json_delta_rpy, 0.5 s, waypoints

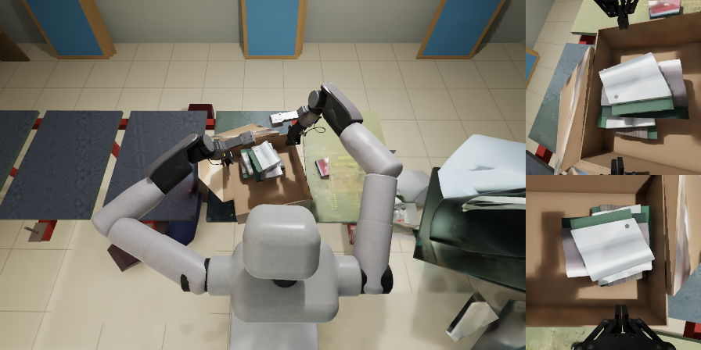R 550 -44 160, -5 36 -93, 98 20 3, 0. L 489 182 158, 44 -28 -85, -88 -32 -35, 0. Camera -112 46 1099, 48 1 -88, 1 -100 -1

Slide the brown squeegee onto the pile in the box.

{"right": {"position": {"x": 3.6, "y": 1.1, "z": -16.2}, "rotation": {"roll": -8.2, "pitch": -6.0, "yaw": 0.8}}, "left": {"position": {"x": 4.4, "y": -5.5, "z": -16.9}, "rotation": {"roll": 19.8, "pitch": 2.2, "yaw": -3.9}}}
